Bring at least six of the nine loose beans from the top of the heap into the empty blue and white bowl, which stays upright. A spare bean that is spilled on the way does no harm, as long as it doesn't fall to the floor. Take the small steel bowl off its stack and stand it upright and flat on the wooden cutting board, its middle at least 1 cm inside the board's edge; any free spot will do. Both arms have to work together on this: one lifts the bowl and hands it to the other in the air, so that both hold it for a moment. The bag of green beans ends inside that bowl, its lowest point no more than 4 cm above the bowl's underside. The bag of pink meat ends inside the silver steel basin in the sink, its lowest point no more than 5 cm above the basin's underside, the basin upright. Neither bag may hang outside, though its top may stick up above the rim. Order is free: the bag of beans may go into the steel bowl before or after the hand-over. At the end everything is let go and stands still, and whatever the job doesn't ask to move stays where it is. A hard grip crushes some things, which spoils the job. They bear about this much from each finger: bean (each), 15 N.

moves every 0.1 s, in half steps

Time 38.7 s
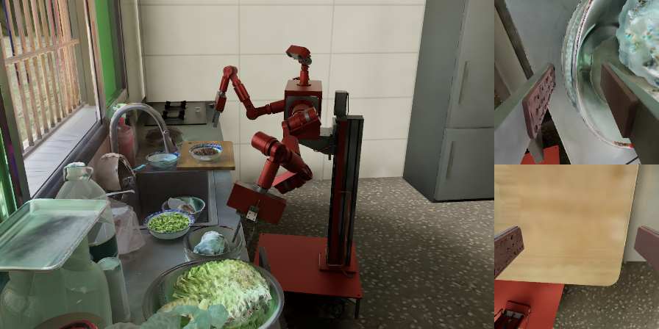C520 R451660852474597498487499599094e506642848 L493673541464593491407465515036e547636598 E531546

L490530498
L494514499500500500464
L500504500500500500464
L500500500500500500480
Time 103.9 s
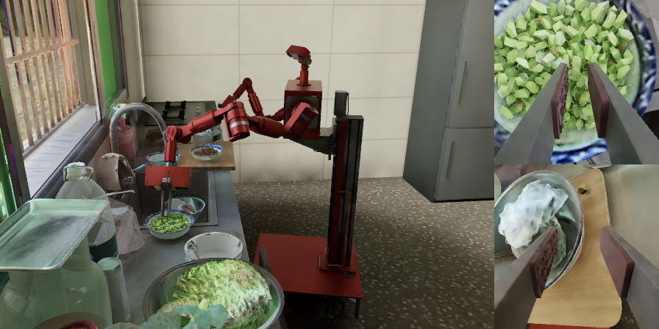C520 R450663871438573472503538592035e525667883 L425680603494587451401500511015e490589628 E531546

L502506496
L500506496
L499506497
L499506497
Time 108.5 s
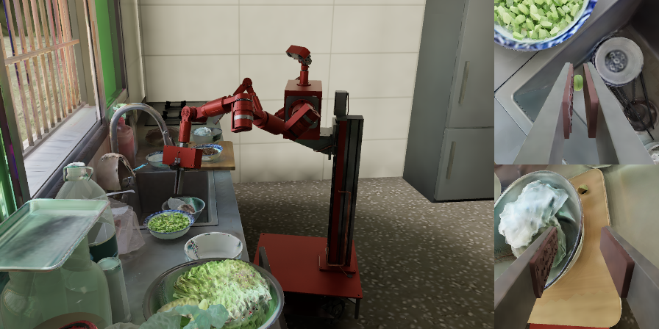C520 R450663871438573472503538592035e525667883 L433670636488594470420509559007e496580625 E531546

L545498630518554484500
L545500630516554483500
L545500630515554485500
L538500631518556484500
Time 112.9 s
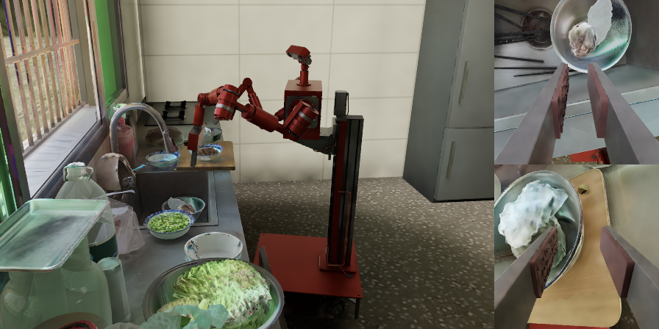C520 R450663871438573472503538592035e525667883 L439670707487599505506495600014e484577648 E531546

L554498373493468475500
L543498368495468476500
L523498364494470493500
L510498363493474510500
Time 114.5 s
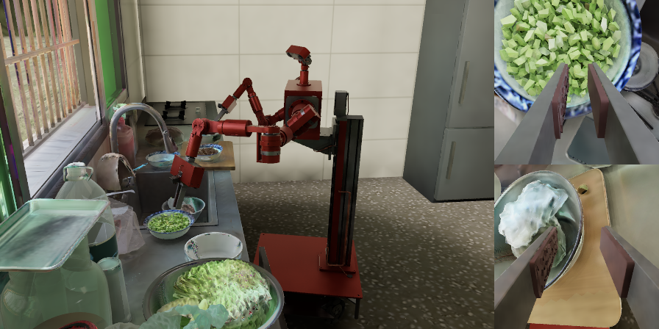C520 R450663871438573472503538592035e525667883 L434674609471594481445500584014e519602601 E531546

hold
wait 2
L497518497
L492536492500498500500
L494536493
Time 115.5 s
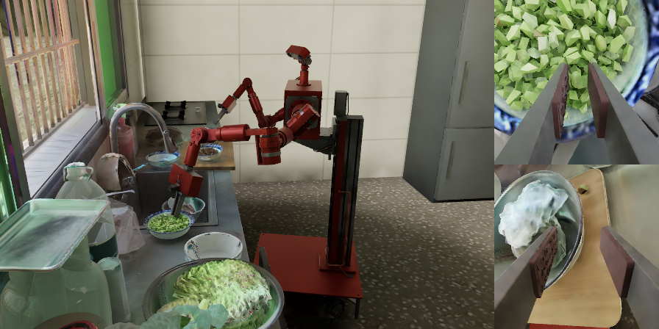C520 R450663871438573472503538592035e525667883 L432682608471594482445499583014e518603601 E531546

L498506499
hold
hold
hold
hold
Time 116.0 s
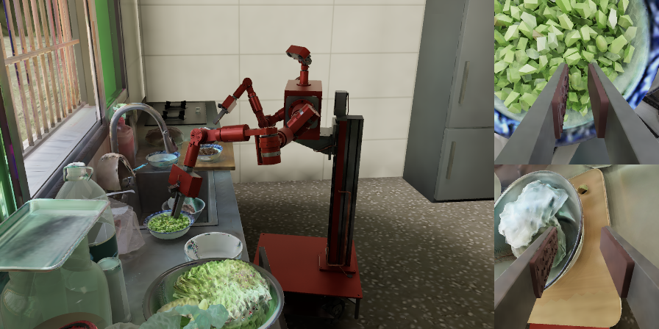C520 R450663871438573472503538592035e525667883 L432683608471594482445499583014e518603602 E531546

L500500500500500500493
L500500500500500500493
hold
hold
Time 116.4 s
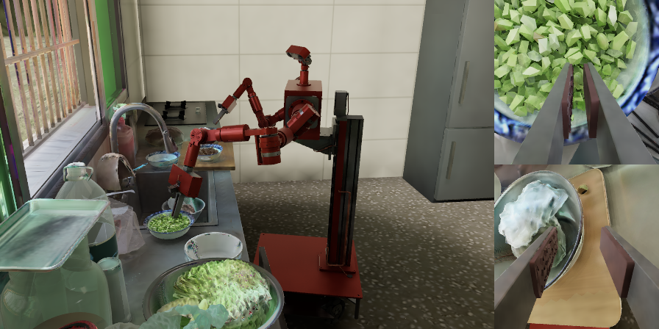C520 R450663871438573472503538592035e525667883 L432683608471594482445499583007e518603602 E531546

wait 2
L500482500
L500466500
L498458499
L500458500
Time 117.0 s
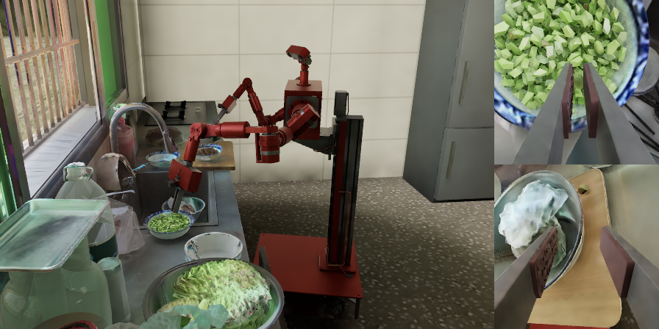C520 R450663871438573472503538592035e525667883 L432677608471594482445500583007e518602602 E531546

L499474502
L500494500
hold
hold
L503492528502504496500
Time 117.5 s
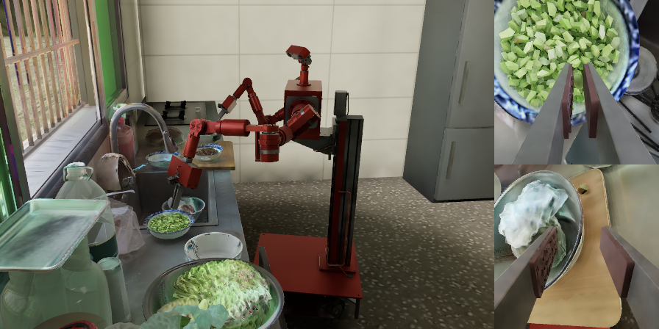C520 R450663871438573472503538592035e525667883 L432674609472594482445500584007e517600602 E531546

L510484554502508494500
L516480585504514491500
L520480606505518487500
L524484621505520487500
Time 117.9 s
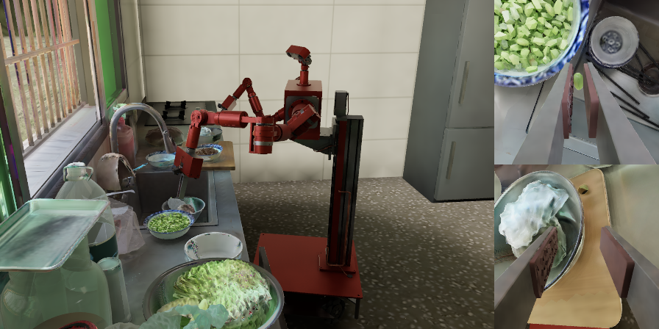C520 R450663871438573472503538592035e525667883 L436671624476596487453500588007e514595605 E531546

L531490626504520486500
L533496632504522484500
L533502632504522485500
L533502632504522484500
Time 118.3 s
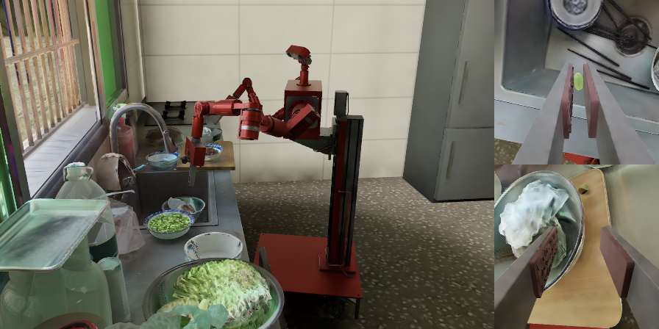C520 R450663871438573472503538592035e525667883 L442670652486599493467502594007e504585615 E531546

L531502631506522485500
L521502633506522485500
L513502634505522483500
L497502634505526493500
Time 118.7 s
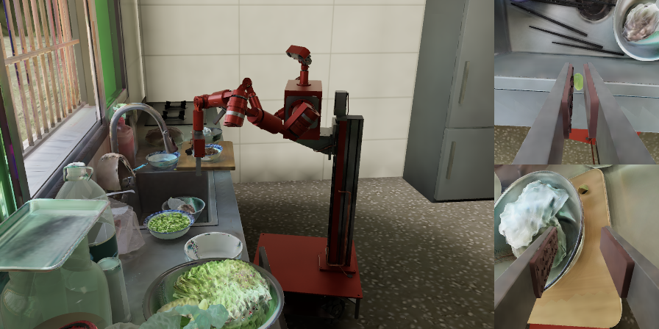C520 R450663871438573472503538592035e525667883 L447670684497600500486500599007e491578634 E531546

L487502632505528504500
L471502633506528516500
L458502630507530525500
L447500625506530527500
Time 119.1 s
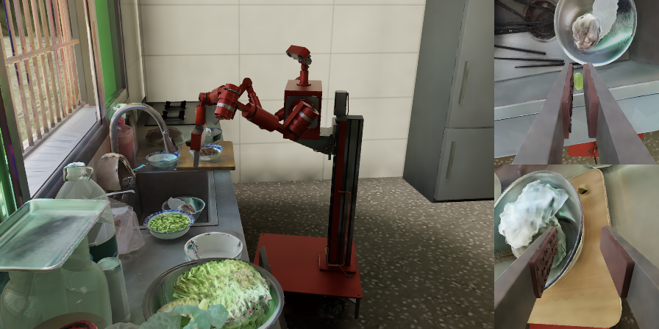C520 R450663871438573472503538592035e525667883 L439670712484599506508495600007e483576651 E531546

L439500622505530524500
L436500619505530524500
L436500619505528524500
L439500617505528524500
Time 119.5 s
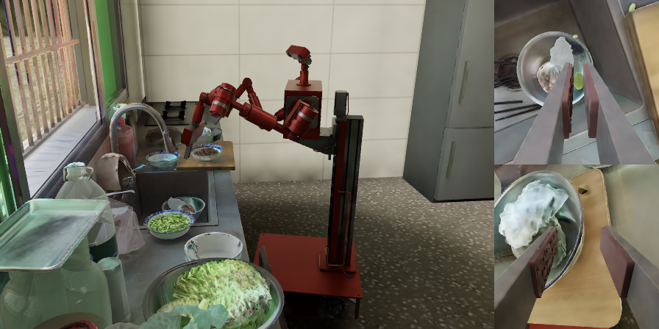C520 R450663871438573472503538592035e525667883 L425669738469594516530494595007e479579668 E531546

L437500621507530525500
L436500620508530523500
L439500617506528522500
L440514611506526522500
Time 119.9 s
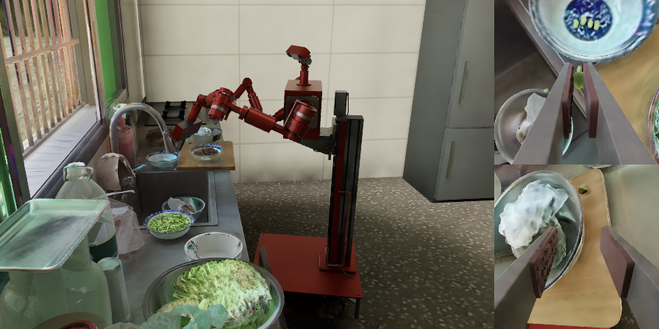C520 R450663871438573472503538592035e525667883 L411669763457586529551497586007e476588684 E531546

L442528599506526522500
L450548577506518516500
L453566558507510509500
L464568539504506506500
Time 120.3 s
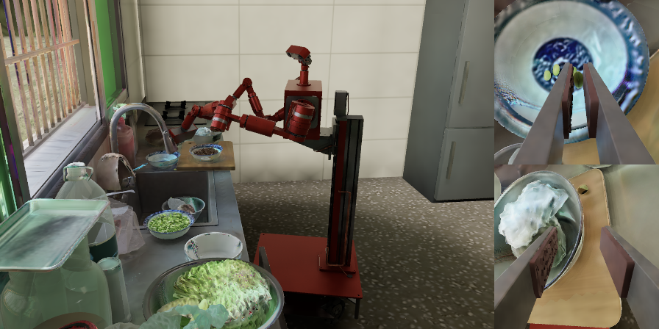C520 R450663871438573472503538592035e525667883 L399679779452579538561499579007e476602696 E531546

L475562528505504504500
L487534514
L498510504
hold
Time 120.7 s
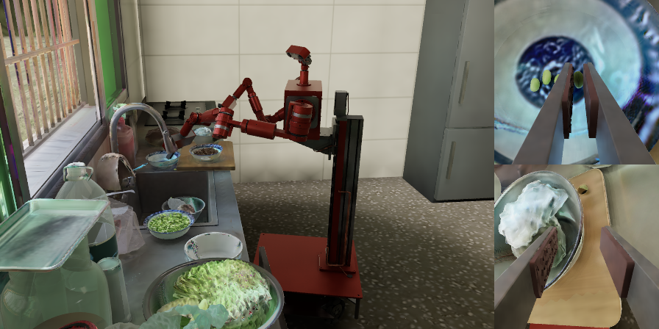C520 R450663871438573472503538592035e525667883 L397685781451578540562499578007e476610700 E531546

hold
hold
hold
L498500499500500500508
L500498500500500500508
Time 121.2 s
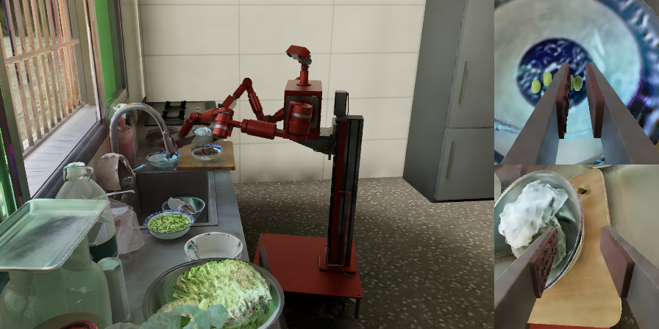C520 R450663871438573472503538592035e525667883 L396685781451578540562499578013e476608699 E531546

L514474488498498499500
L525454478495496496500
L537434455492494492500
L553426438491490490500
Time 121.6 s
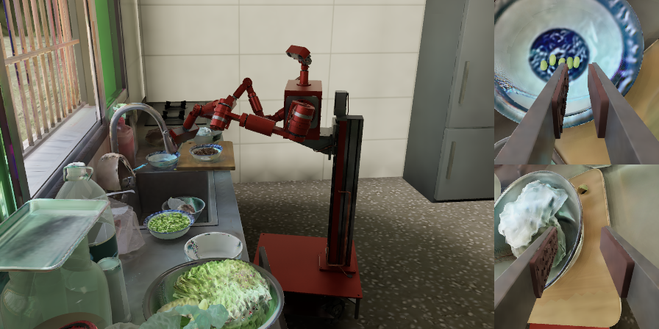C520 R450663871438573472503538592035e525667883 L404676775454582535559499581015e476597693 E531546

L558444410492480483500
L564468390494472478500
L564486380493472475500
L562494379492472477500
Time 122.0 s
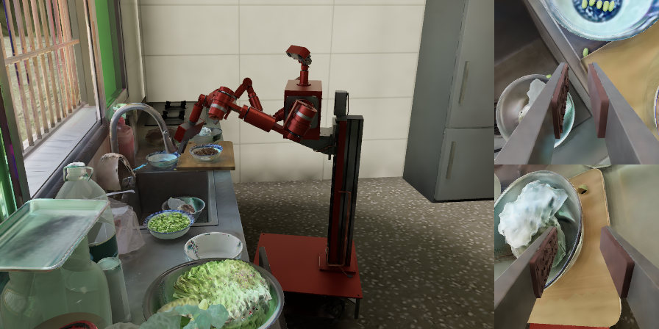C520 R450663871438573472503538592035e525667883 L418670752463590522542495591015e477584677 E531546

L562498379495470476500
L562498381495472476500e511482418
L564498379493472475500
L563500381493472475500
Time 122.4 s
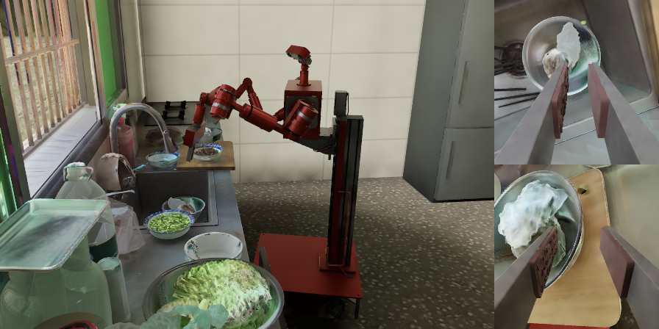C520 R450663871438573472503538592035e525667883 L432670726477597511521494598015e480579660 E531546

L562500381493470475500
L561500376493470475500
L550500376495470476500
L541500372495470476500
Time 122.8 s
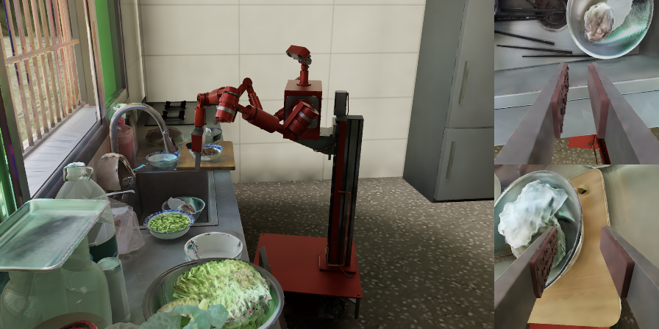C520 R450663872438573472503538592035e525667883 L444671699494600502497497600015e485578644 E531546

L528500384491460485500
L514500395488450497500
L505498402484448506500
L497498405483444510500
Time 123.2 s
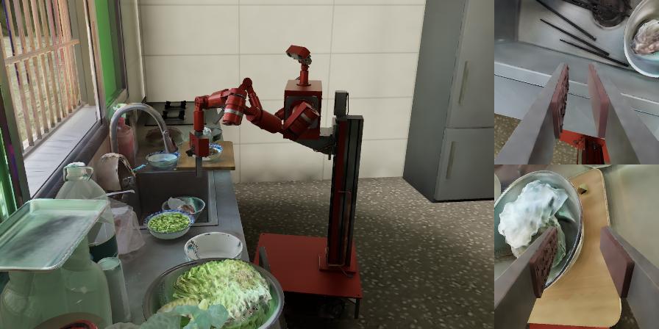C520 R450663871438573472503538592035e525667883 L447671676496600491460507591015e491577634 E531546

L491498409483444510500
L487500408483444510500
L482500405482444512500
L478498404482444512500
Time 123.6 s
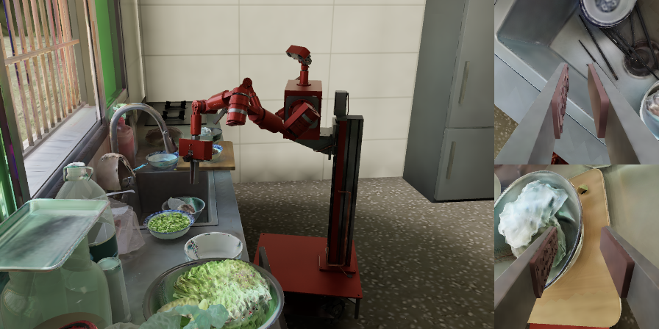C520 R450663871438573472503538592035e525667883 L444671656495597475425513565015e493577631 E531546

L478498404483444510500
L478500404483442510500
L479502406481442509500
L481504407481444509500
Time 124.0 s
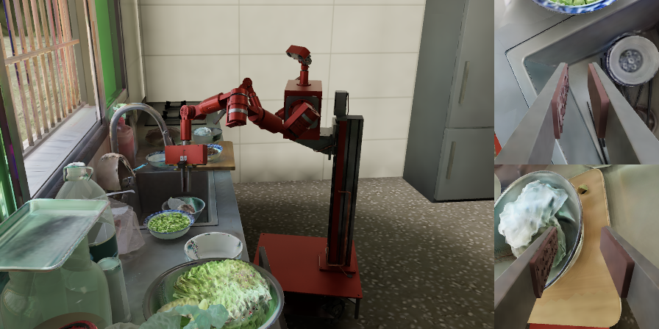C520 R450663871438573472503538592035e525667883 L439671635502592462404512524015e491578633 E531546

L483510408483444510500
L483516408483444510500
L486520411483446510500
L488524421483450508500
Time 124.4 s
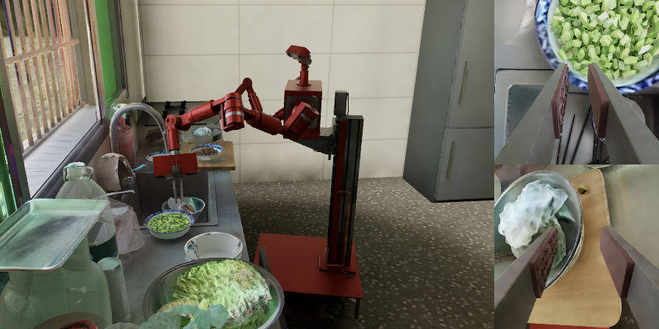C520 R450663871438573472503538592035e525667883 L436673618511588454401505487015e487582636 E531546

L492522438487460505500
L494516452491468507500
L498510475495484502500
L501504494
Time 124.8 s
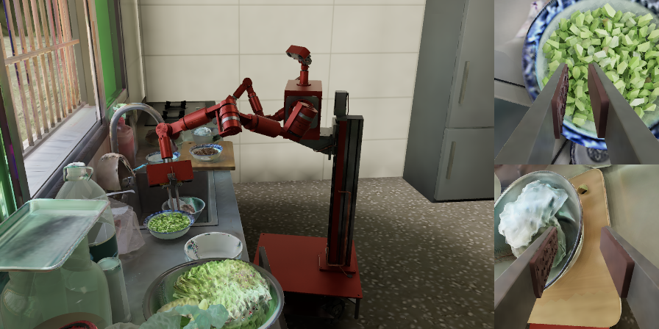C520 R450663871438573472503538592035e525667883 L435677607519585450407500464015e482589640 E531546

hold
hold
hold
L505516493499498502500
L509530484
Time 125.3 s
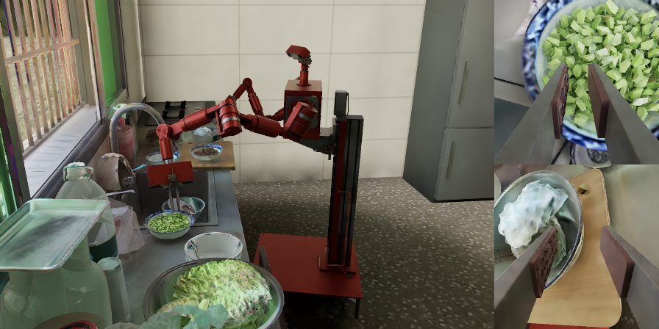C520 R450663871438573472503538592035e525667883 L435679607519585450407499464015e482590639 E531546

L509530484
L507524488
L504516491
L503510493
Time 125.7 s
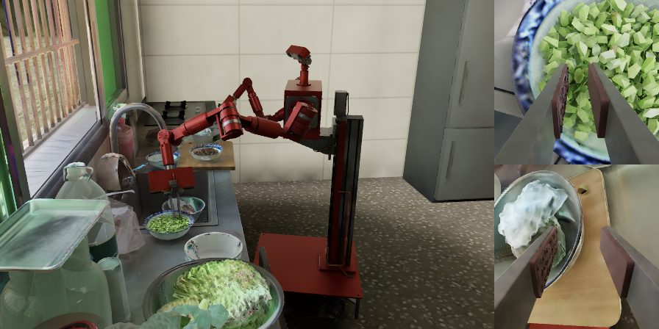C520 R450663872438573472503538592035e525667883 L436682604518584450407499464015e482592638 E531546

L503508497
L503508497
L503506499
L500504500
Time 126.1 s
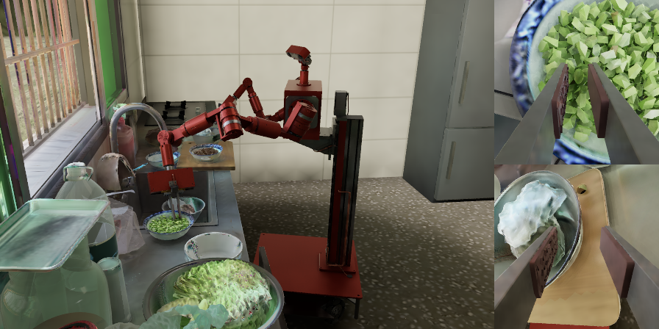C520 R450663872438573472504538592035e525667883 L436683604518584449407499464015e482592638 E531546

L499504502
L501504503
L501504503
L502504501
L502504501
L501504503
L501490503
L501478503
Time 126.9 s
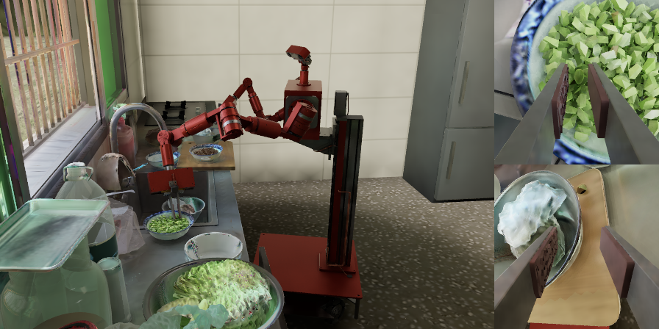C520 R450663872438573472504538592035e525667883 L436682604519584450407499464015e482592637 E531546

L502482501501492503500
L499490497501486507500
L499498497500480511500
L500500496499474513500
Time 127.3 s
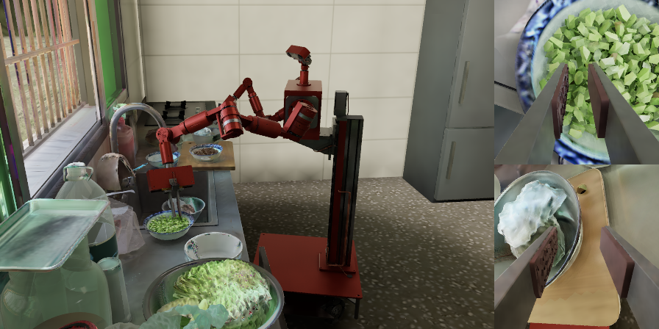C520 R450663872438573472504538592035e525667883 L436680604519586452412493453015e483591637 E531546

L502502496500476511500
L501502498501480509500
L501502498500488504500
hold
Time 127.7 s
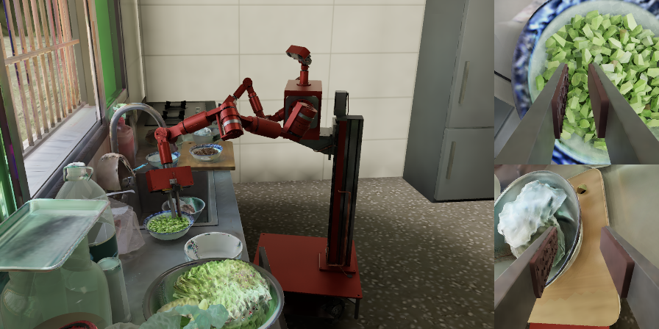C520 R450663872438573472504538592035e525667883 L436681603520587455419489443015e483592637 E531546

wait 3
L501502498
L503504497
L503506497
L501504498
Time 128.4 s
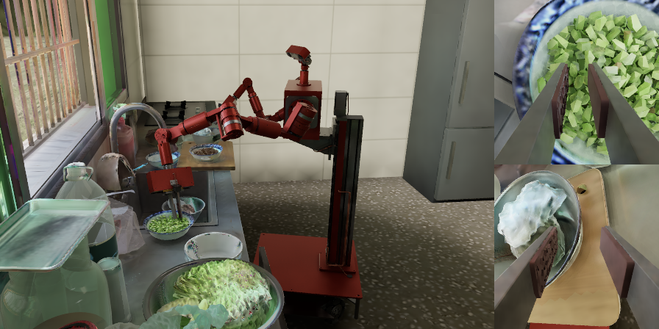C520 R450663872438573472504538592035e525667883 L437681603521587455419490442015e483592637 E531546

L501504498
L501506498
L501506498
L501506498
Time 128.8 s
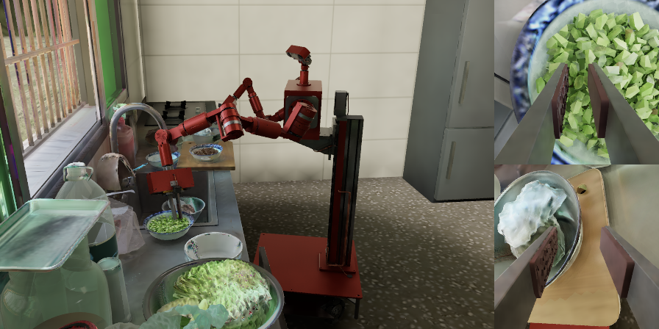C520 R450663872438573472504538592035e525667883 L437682603521587455419489442015e483592637 E531546

L500506500
L500506500
L500506500
L500506500
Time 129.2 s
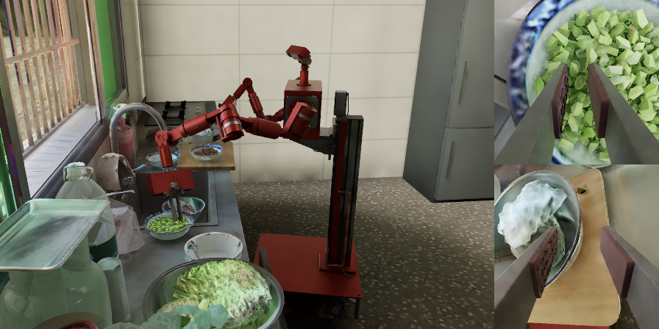C520 R450663872438573472504538592035e525667883 L437684603521587455419490442015e483593637 E531546

L500506500
L500506500
hold
hold
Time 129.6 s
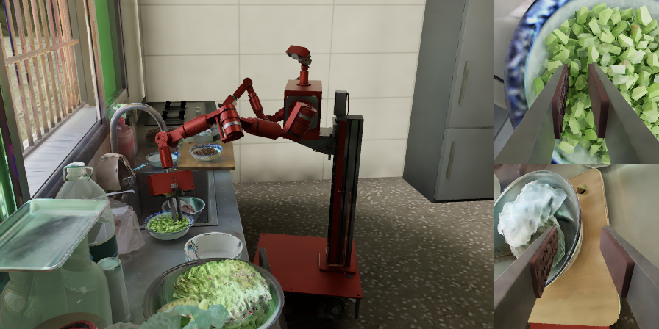C520 R450663872438573472504538592035e525667883 L437685603521587455419490442015e482593637 E531546

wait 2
L499502497
L499504497
L500502500500502500492
L500500500500502500492
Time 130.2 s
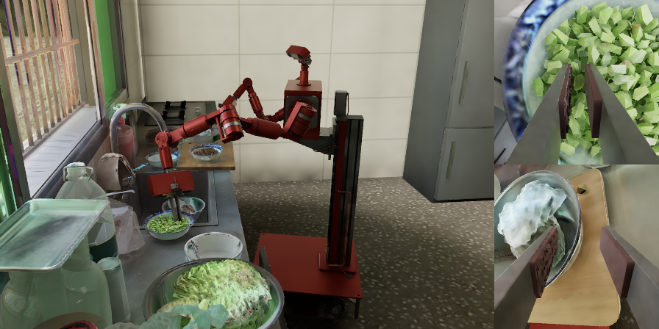C520 R450663872438573472504538592035e525667883 L437685602521587455419489443009e482594637 E531546

hold
hold
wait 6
L500484500
L500466500
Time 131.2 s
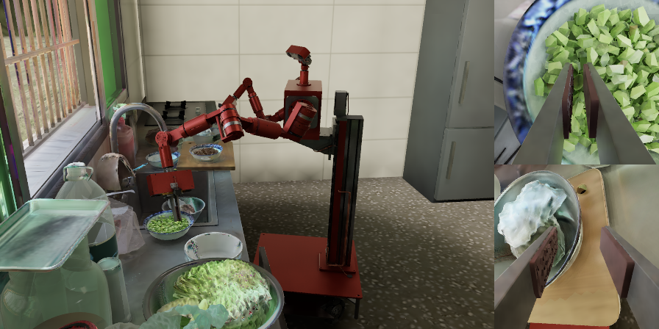C520 R450663872438573472504538592035e525667883 L437683602520587455419489443007e483593636 E531546

L500458500
L500458500
L498476499
L498494499
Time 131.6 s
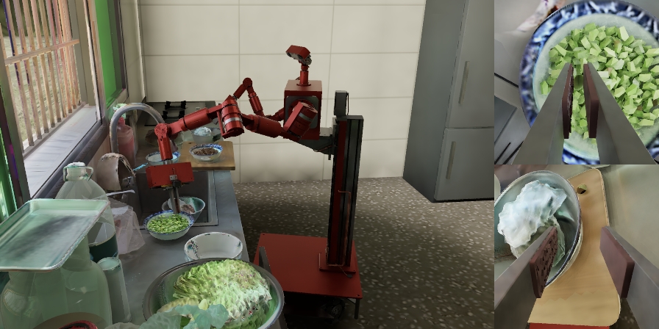C520 R450663872438573472504538592035e525667883 L436677602520587455419489443007e484589636 E531546

hold
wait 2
L503494519503512497500
L506490537506524496500
L508484558511538494500
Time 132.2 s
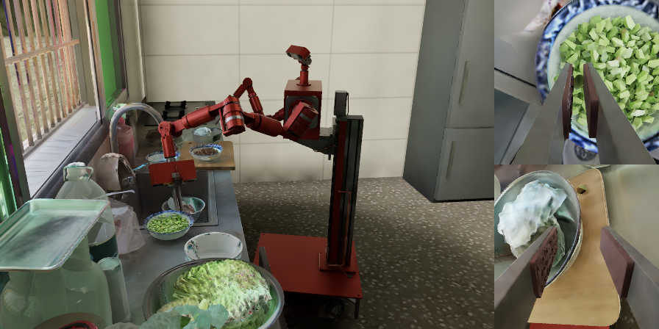C520 R450663872438573472504538592035e525667883 L438675608517588455412494454007e486586634 E531546

L511480572514550493500
L511480583514556493500
L512484585513556490500
L513488588515558489500
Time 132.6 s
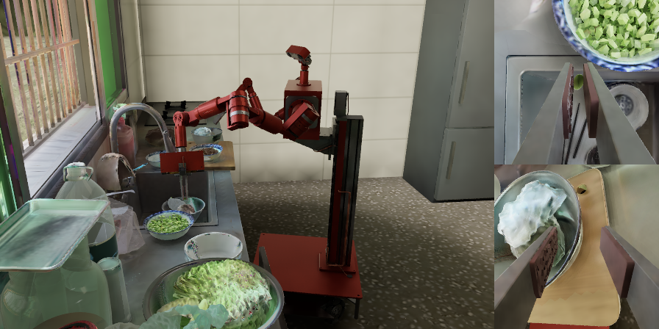C520 R450663872438573472504538592035e525667883 L441672625506591460400504494007e492579630 E531546

L515492589515560491500
L515494589515558491500
L514496591515558489500
L515498589515558491500
